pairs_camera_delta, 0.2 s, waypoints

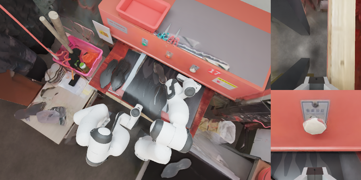R 453 -91 1122, 32 -37 87, 87 49 -11, 0. L 0 241 1294, 0 23 97, 50 -84 20, 0. Camera 1540, 0 -23 -97

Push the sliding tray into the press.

R: position x=-1 y=+0 z=+0 rotation rx=-0.1 ry=+0.1 rz=+0.1 grip=+2 | L: position x=+22 y=-37 z=+9 rotation rx=+0.1 ry=+0.2 rz=-0.3
